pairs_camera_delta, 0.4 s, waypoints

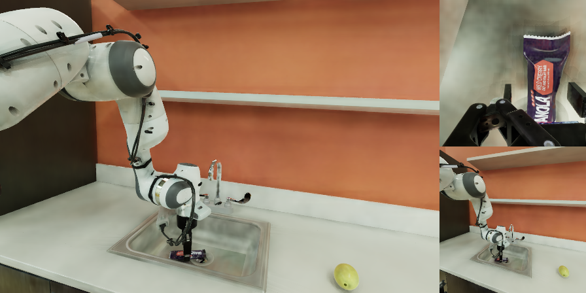R -126 401 803, -5 99 16, -19 -17 97, 66. Camera 551, 6 -99 -16

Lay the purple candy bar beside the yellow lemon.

position x=+1 y=+7 z=+6 rotation rx=-0.3 ry=+0.0 rz=+0.3 grip=-40
